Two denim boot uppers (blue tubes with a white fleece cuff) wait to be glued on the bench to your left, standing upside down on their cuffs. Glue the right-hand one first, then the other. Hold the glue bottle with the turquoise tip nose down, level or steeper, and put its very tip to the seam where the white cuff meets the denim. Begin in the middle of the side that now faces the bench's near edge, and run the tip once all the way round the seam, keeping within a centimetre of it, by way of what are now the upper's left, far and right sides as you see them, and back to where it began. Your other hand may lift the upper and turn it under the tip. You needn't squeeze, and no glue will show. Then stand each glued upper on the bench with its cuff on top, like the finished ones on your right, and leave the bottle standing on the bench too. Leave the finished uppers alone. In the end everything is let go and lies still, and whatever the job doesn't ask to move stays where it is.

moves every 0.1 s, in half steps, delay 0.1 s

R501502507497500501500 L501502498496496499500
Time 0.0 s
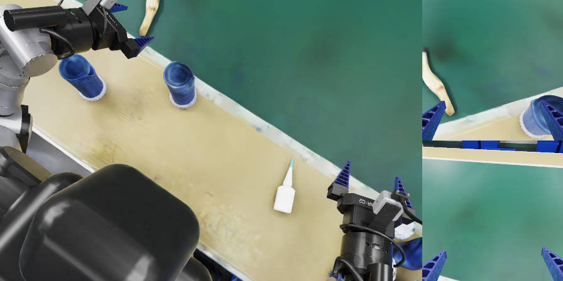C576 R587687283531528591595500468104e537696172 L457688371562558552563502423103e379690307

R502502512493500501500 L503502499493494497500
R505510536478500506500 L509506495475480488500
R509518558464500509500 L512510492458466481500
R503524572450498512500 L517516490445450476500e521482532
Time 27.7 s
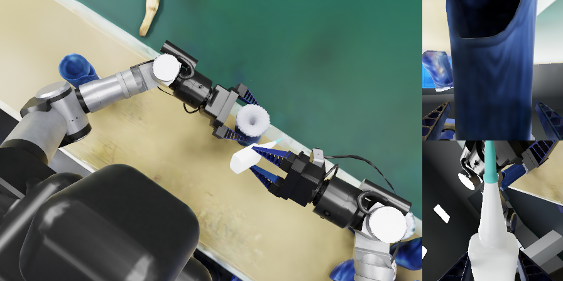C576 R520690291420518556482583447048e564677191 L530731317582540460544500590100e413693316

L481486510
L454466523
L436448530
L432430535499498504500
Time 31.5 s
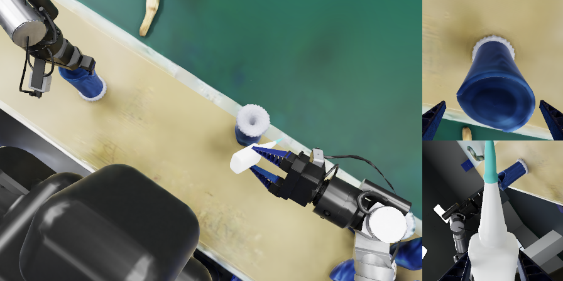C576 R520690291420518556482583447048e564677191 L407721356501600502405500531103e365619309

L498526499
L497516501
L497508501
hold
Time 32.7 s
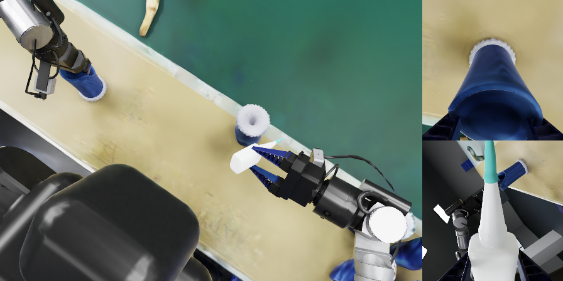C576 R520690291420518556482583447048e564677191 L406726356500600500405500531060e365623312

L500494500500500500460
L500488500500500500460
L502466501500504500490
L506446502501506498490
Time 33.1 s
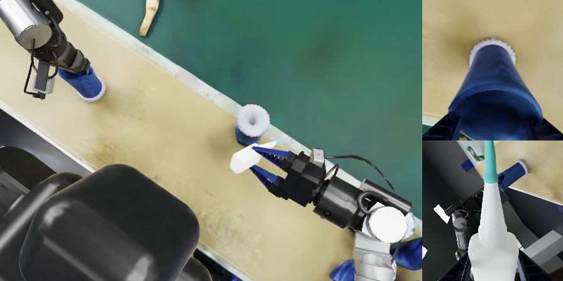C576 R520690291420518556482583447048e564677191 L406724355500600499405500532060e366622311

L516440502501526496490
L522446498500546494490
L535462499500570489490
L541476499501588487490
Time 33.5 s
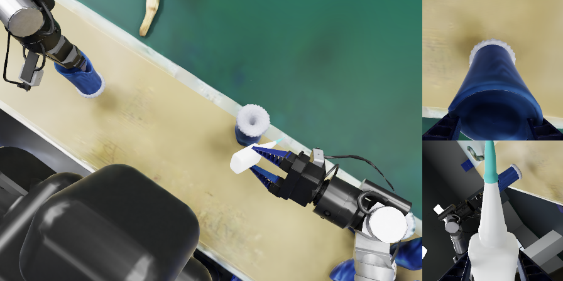C576 R520690291420518556482583447048e564677191 L410714355504600498421504561060e366618309

L548484498502596486490
L548486498505598483490
L550486499506600481490
L548486498507600481490
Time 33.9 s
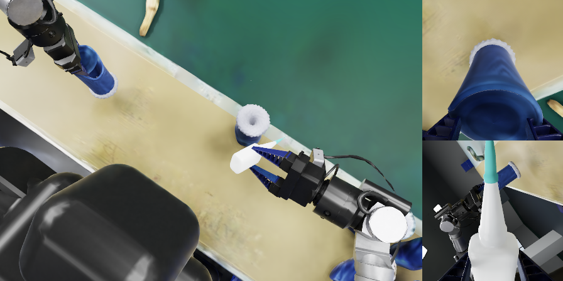C576 R520690290420518556482583447048e564677191 L419711353512599494484508598060e366622311

R500498500 L550484499510600480490
L550484499513598479490
L551486497515596478490
L551486497518598477490
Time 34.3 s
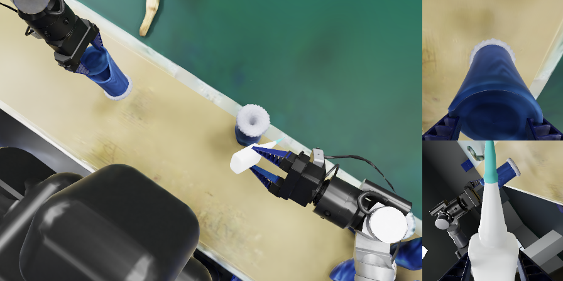C576 R520690290419518556482583447048e564677191 L427709352520598490549499587060e367627315

L549484496519598475490
L548484498521596476490
R496502505 L550486499523594475490e515546521
R491504507 L551486497526596474490e515548521
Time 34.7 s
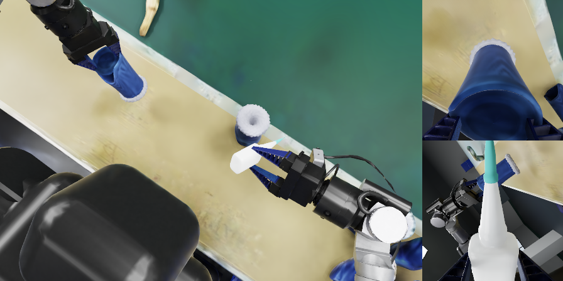C576 R520690291420518557482583447048e564677191 L437707351528595487592477531060e370634319

R468508521 L549486496528594473490
R447512535500498500490 L547486495529592471490
R422512548502494501490 L549484496532592470490
R410514558502494501490 L549486496534592470490
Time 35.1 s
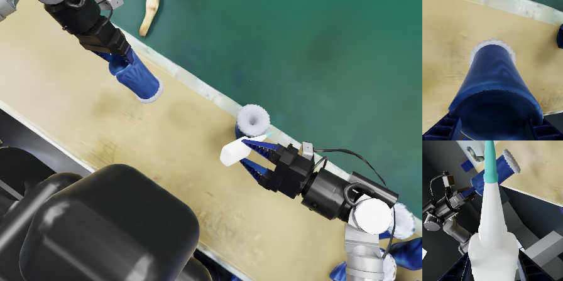C576 R513692296419518556482583447048e563680195 L447705350536592483582460459060e373641323

R402514562500494500490 L549484496536592469490
R401516564500494500490 L549484496539590468490
R397516564502494501490 L549484496541588469490e520540510
R393518567500494500490 L550486494541588467490e520544510
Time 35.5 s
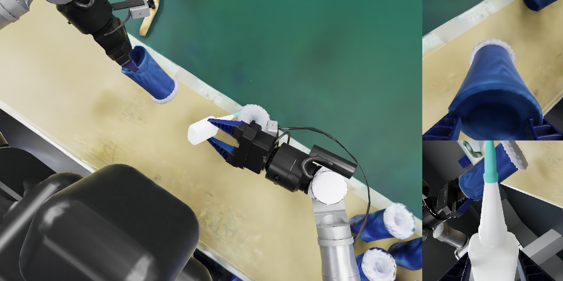C576 R491695311417518554484583447048e559686211 L457702349544587480517470406060e377648325

R405518559 L546486493539582466490
R419516551e459524565 L543488496541576469490
R447514535e466520542 L534490496531556476490
R466506521 L524492495519536484490
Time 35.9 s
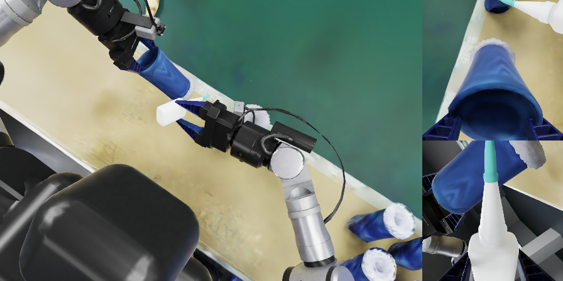C576 R474698321416518552485583447048e553690223 L466700348551583477461498408060e380654327

R485504511 L512496498510516491490
R490502504 L504498500503506497490e506518500
Le506516500
L504498500
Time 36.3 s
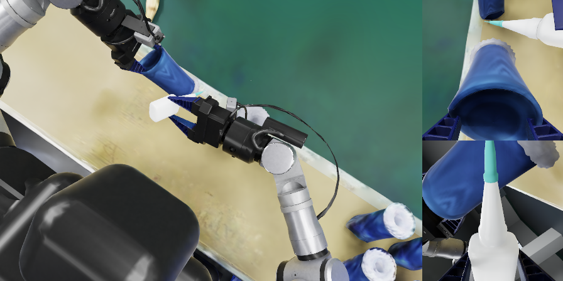C576 R473699323416518552485583447048e551691225 L467699347552582476454504411060e382657327

hold
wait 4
R497500497 L500498500
R491500494500498500490 L500496500
R478502485 L500498500
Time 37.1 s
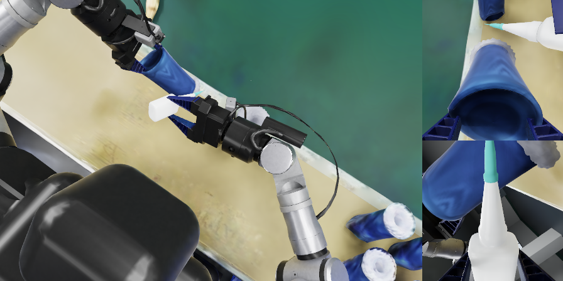C576 R472699323416518552485583447048e551691226 L467699348552582476454504411060e382657327

R468504478
R466508482
R473514493
R479516504
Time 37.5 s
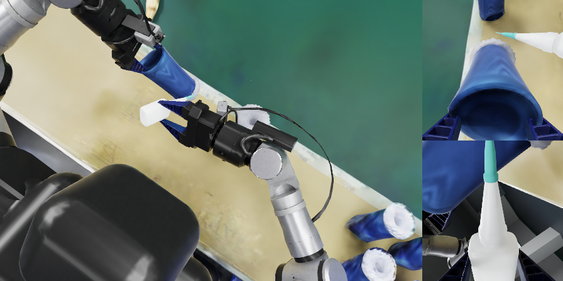C576 R467700320416518551486583447048e550692225 L467699348552582476454504411060e382657327

R485518509
R494512509
R497506503 L500500500500498500490e501512498
L500500500497494501490e501512498
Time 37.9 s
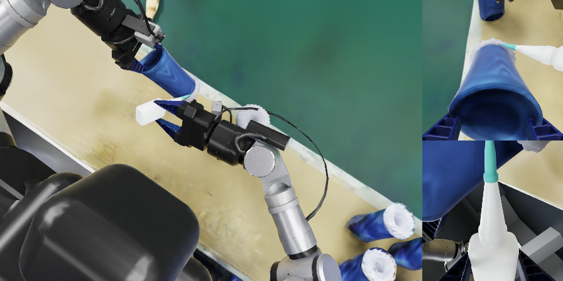C576 R464702321416518551485583446048e548693226 L467699348552582477454504411060e382657327

L501502498495492502490
R498500499 L500502500487480506490
R498502499 L500500500482470508490
R496502499 L500500500477462510490
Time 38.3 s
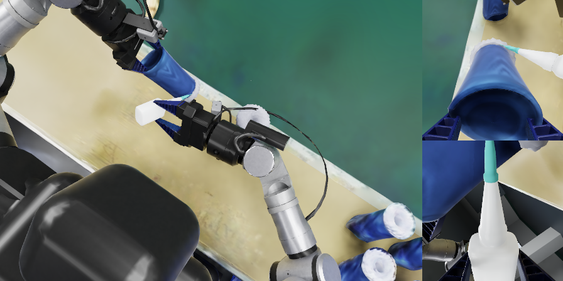C576 R464703322416518551485583446048e548693226 L467699348552582477467494406060e382658327

R494502498 L500498500471454512490
R493502497 L500500500469450513490
R493502495 L501498503468450515490
R493502495500502500490 L501500503468450515490
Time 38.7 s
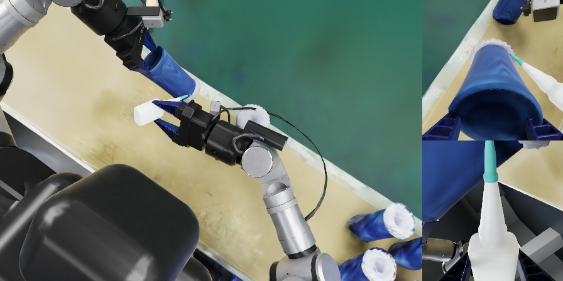C576 R463703321416518551486583447048e548694226 L467699347552582477499474404061e382657327

R495504496 L499500502468448515490
R496504494 L499500502468448515490
R496504494 L500498500468448515490
R495504496 L502498501469450513490
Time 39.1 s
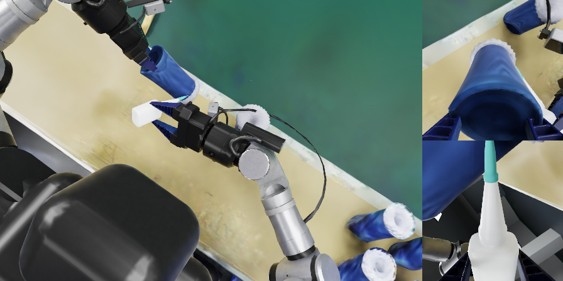C576 R462703321416518552485584447048e547694226 L467699347552582477538454420061e383655328

R495504496 L499500502467450513490
R495504496 L499500502466448514490
R496504494500502500490 L499500502468448515490
R496504494 L502500501468448515490
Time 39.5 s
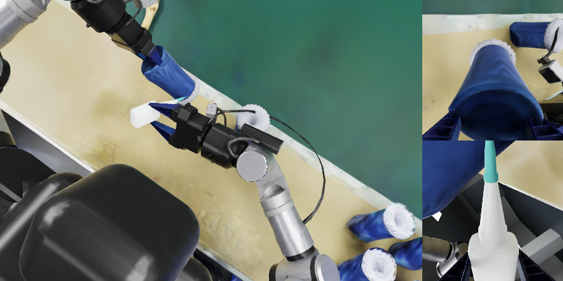C576 R461703320417518552485584447048e547694225 L467699347552582477568444454061e383654328

R496504494 L499500502468448515490
R497504497 L499500502468450515490
R497504497 L499500502468450515490
R497504497500502500490 L502500501468448515490
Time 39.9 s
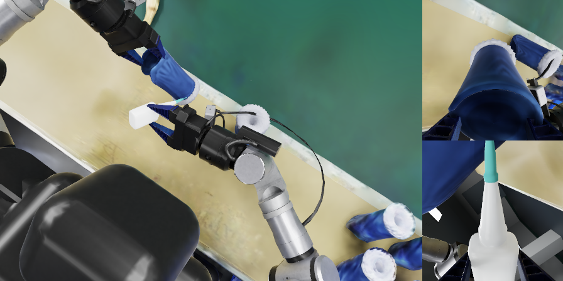C576 R460704320417518553485584448048e547695225 L467699347551582476585448503061e382652327

R495504496 L502498501468448515490
R495504496 L500500500469450513490
R496504499497502501490 L500500500469450513490
R496504499 L499502497466450514490
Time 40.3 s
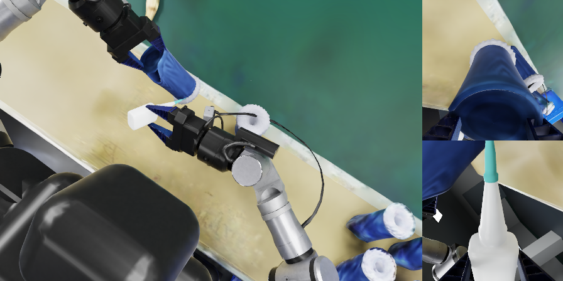C576 R459704319418518554484584448048e547695224 L467699348552582477580462547061e380651327

R497504497 L499502497466450514490e493504495
R496504499 L498502499468448515490e493502495
R496504499 L499502497468450515490
R494504498 L499502497468450515490
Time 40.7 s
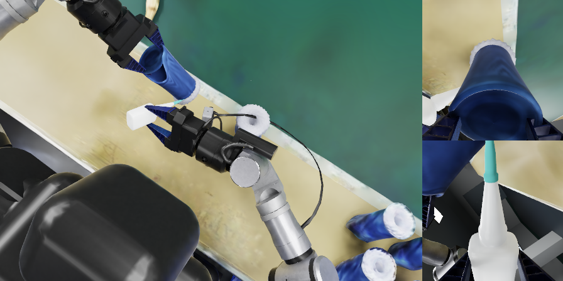C576 R458705319418518554484584448048e547695224 L467699348552582476561483577060e379650326

R494506500500502500490 L499502497468448515490
R494504500 L499502497468450515490
R494504498 L499502497466450514490
R494504498 L501502498466450514490
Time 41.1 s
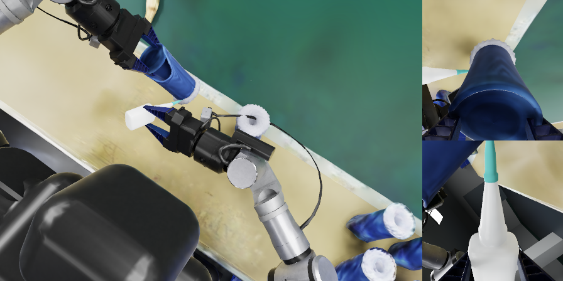C576 R457705319418518554484584448048e547695224 L467699348552582476528510596060e377648325

R494504500 L501500498468450515490
R494504500499502502490 L501500498468450515490
R494504500 L501498498468450515490
R494504498 L501500496468450515490
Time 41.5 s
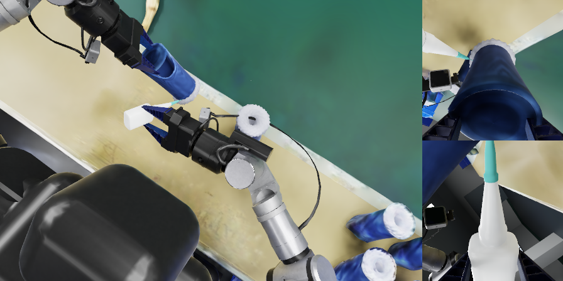C576 R456706319419518555483584448048e546696224 L467699348552582476483538591060e376645325

R494502498 L501500496469450513490
R494504500498502499490 L501500498469450513490
R494504500 L501500498468450515490
R494502498 L501498496468450515490
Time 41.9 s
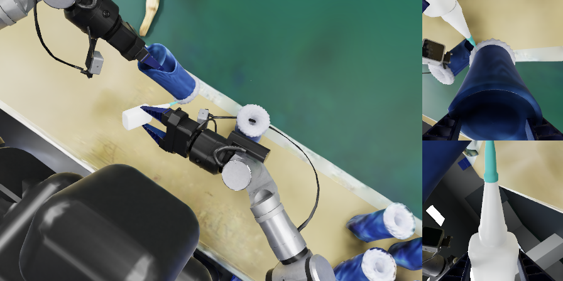C576 R455707319419519556483583447048e546696224 L467699348553582476447553566060e375642324

R497502501 L501498496468450515490
R497502503 L503500499468450515490e502502501
R497502503500502500490 L503500499469452513490e504504501
R497502503e493508497 L501500496470456511490
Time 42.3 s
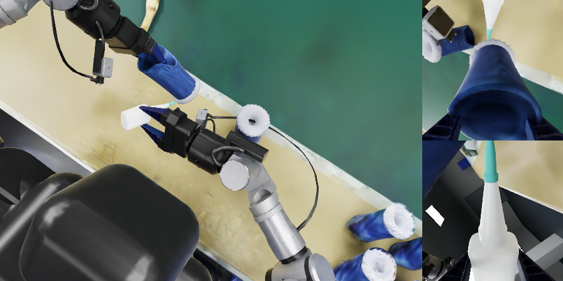C576 R454707320419519556483583448048e545696225 L467699348553582477423557527060e375641324

R496502500e491508496 L499500497473458513490
L503498499481468510490
R500504500 L503498499487478506490
L501500498492488503490
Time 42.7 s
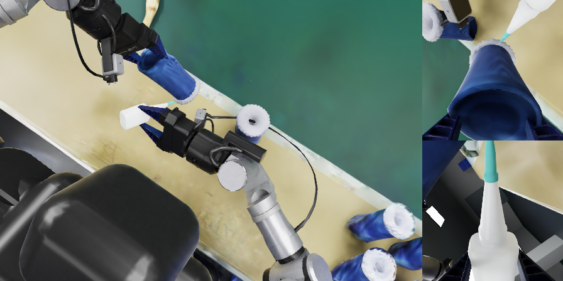C576 R454707320419519556483584448048e544697225 L467699348553582477416554500060e376640324

hold
hold
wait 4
R497498497
R495498491
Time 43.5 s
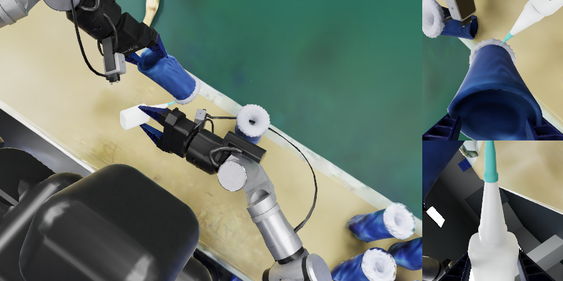C576 R454707320420519556483583448048e545697224 L467699348553582477416553496060e376640324

R495494474
R499494461
R524488447503500499490 L500500500503504499490
R551482439 L500500500505508498490
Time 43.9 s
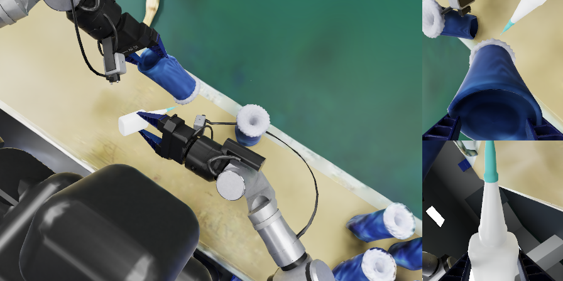C576 R455706313420519557483584448048e548696218 L467699348553582477416554497060e376640324

R566490449519504486490 L500504500518528492490e497492497
R564498459533506472490 L501510498531548487490e493494495
R562520469548508455490 L502522494547564480490
R563538478561510440490e499496418 L504534489555576477490
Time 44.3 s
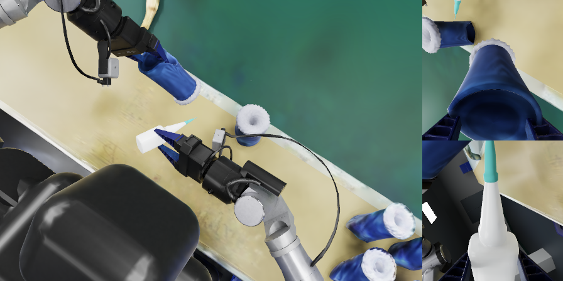C576 R467706305424520562496593465048e553693204 L468700347553582477423558529060e375640324

R568554476562510432490e490496412 L502554484556582479490
R575558474559510429490 L507560481557582478490
R577562475554510425490 L508566480557582478490
R575562474551508421490 L508564480556582479490e499556497
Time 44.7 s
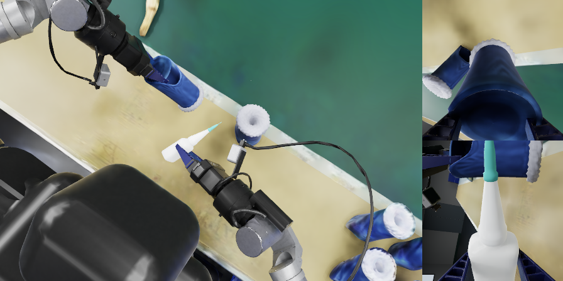C576 R482717301441523577545589507048e552691188 L469711344554582480469541586060e374645323

R574564472546506419490 L508564480551574482490
R574566472542508418490 L508560480545566484490
R572562475537508420490e443512434 L504550484532546489490
R568560476529508423490 L503540486518526492490
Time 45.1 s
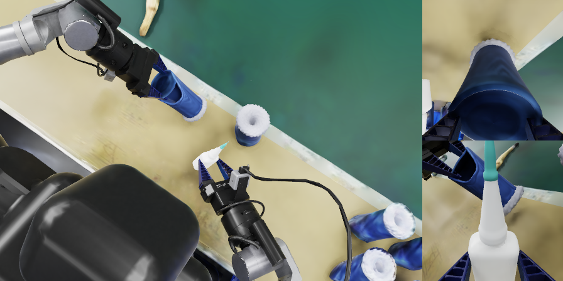C576 R498730296460525588587539528048e548689175 L471723341554582482522507597060e374655322

R552546484518508445490 L484536498508512497490
R535538488510504465490 L464534505
R517530496507502483490 L441548519
R505534498502500494490 L423568525
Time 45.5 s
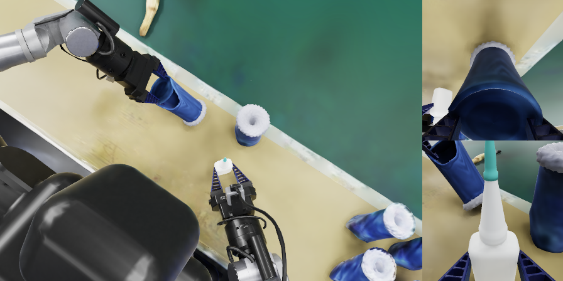C576 R508740293473526593596501527048e539692168 L467730341556581482531500595061e372659320

R498530499 L422588522
R499524502 L435594517
R500518500 L452588513
R499508502 L462578508
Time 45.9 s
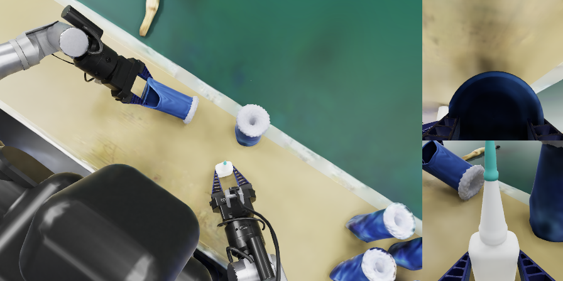C576 R508746292473526593596500528048e540692169 L454747345555581482531500595060e370664317

L477550504
L484532502e502524490
L491516501e500514494
L494508500
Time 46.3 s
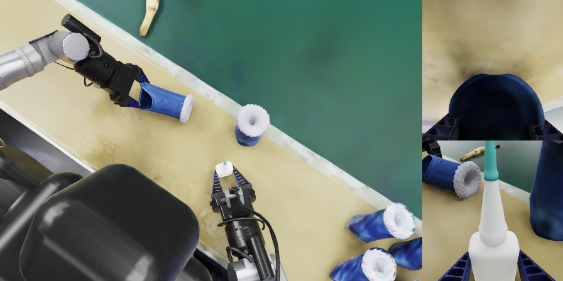C576 R508746293473526593596500528048e540693170 L452753345555582482530501595060e371669316

L494504500
L494504500
L494504500
L496504500
L496502500
L496502500
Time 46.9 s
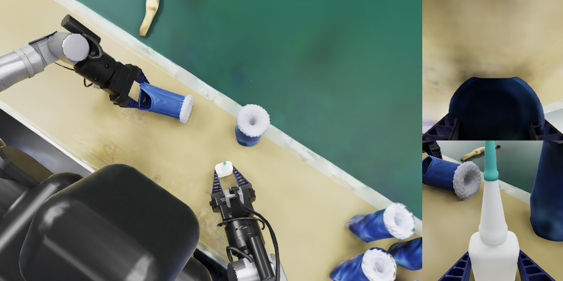C576 R507746293473526593596500528048e540693170 L451754345555582482530501595060e371670315

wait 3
R500500500500500500540 L500500500500500500540
R500500500500500500540 L500500500500500500540
R500500500500500500540 L500498500501500503538
R500500500500500500532 L502498501501500503518
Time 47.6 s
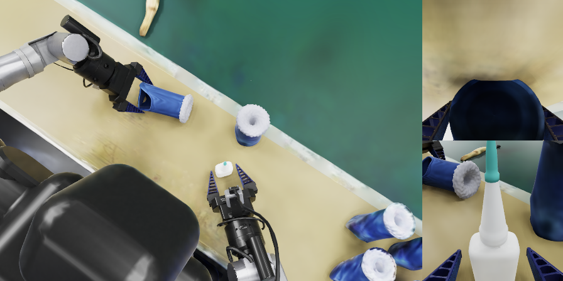C576 R507746293473526593596500528079e540693170 L451754345554582482530502595093e371669316

R501498496500500500517 L512492498506500513500
R502498494500500500508 L514490497510500528500
R506492479 L534486490515504543500
R508486464 L548488483519504555500
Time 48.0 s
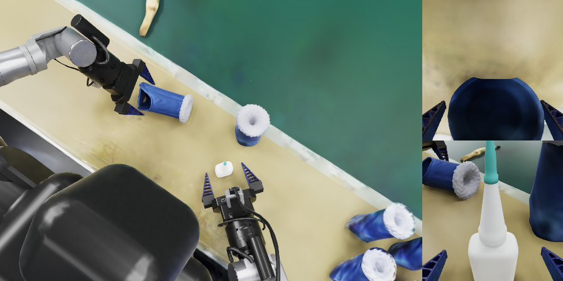C576 R508745291473525593596500528103e541690168 L452754345535593488527502596103e378667321

R513482451 L567486478522506558500
R515476446 L572490477521506560500
R514480450 L573492480521504560500
R511482457 L566492486523502561500
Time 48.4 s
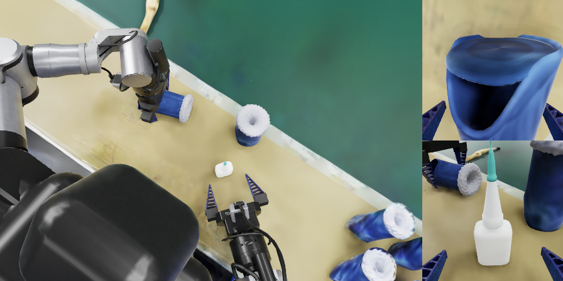C576 R511740282473525593596500528103e544683163 L464753340491600501529502596103e404669329

R507490473 L551494491519502549500
R504496484 L538494496515500536500
R502498494 L516496504510498519500
L509496504506498507500e530476499
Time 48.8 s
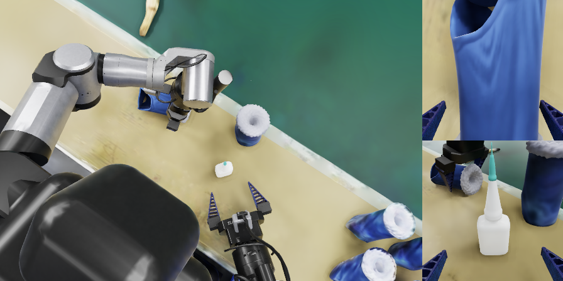C576 R512739278473525593596500528103e545679160 L472753338466594510530501595103e430672328

L499498508e510478506
L503496510
L500498504
L500498504
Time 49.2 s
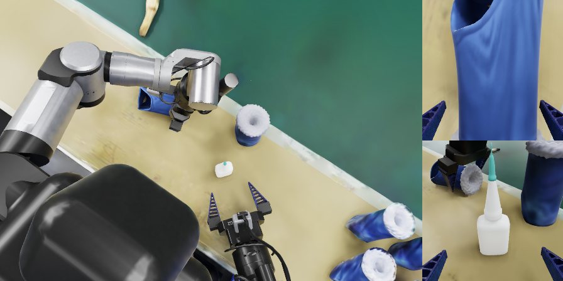C576 R512739278473525593596500528103e545678160 L473753338464593511529500596103e433669328

hold
hold
hold
hold
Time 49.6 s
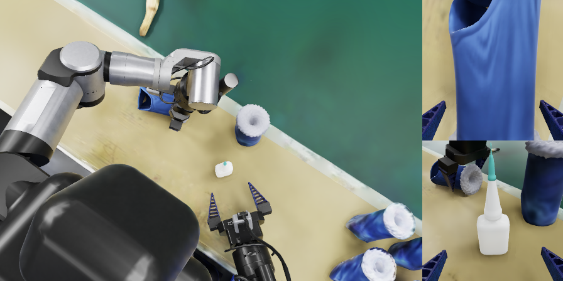C576 R512739278473525593596500528103e545678160 L472753338464593511529500596103e433669328

hold
L502500501500500500460
L502500501500500500460
L500500500500500500460
L501500498498500499460e504478506
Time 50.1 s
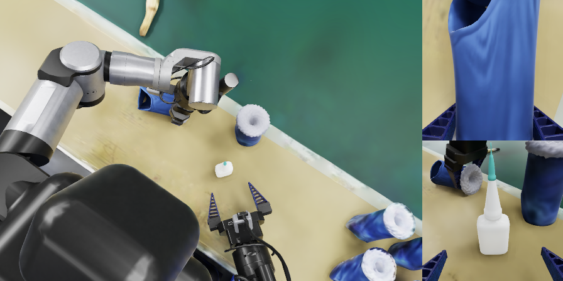C576 R512739278473525593596500528103e545678160 L473752339464593511529499596065e433669328

L500500500498500499460e504478506
L498498506502500501460
L497496501500500500460
L499494497498500499460
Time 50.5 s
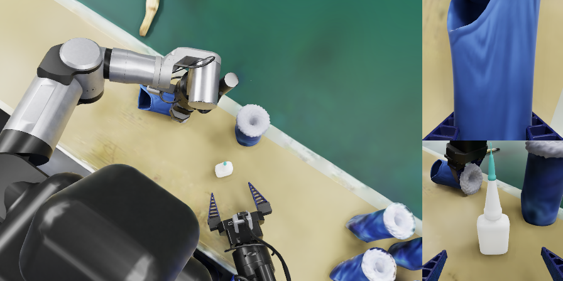C576 R512739278473525593596500528103e545678160 L473752339464593511529499596053e433666329

L501474498496500490490
L501456498493500480490
L505438498487500462490e405442533
L507428492480502449490e373440526
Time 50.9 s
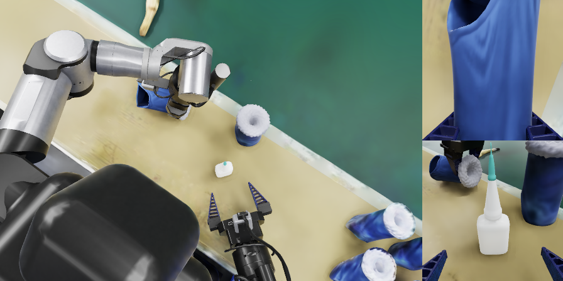C576 R512739278473525593596500528103e545678160 L473744339479597506529500596053e421661332

L503420497479502440490
L504426491476502436490
L503440493476502436490
L506454491477500435490
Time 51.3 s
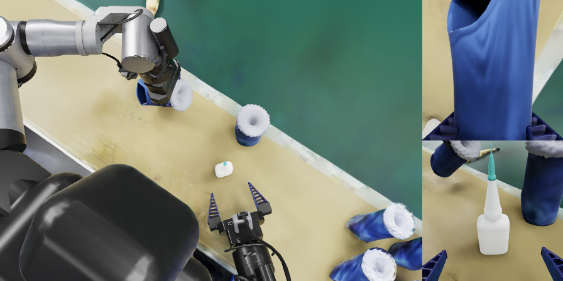C576 R512739278473525593596500528103e545678160 L475730339518598493532501595053e397654332

L501476492476498436490
L500492496476496436490
L500500500475494438490e439556454
L500502506475494438490e459586451
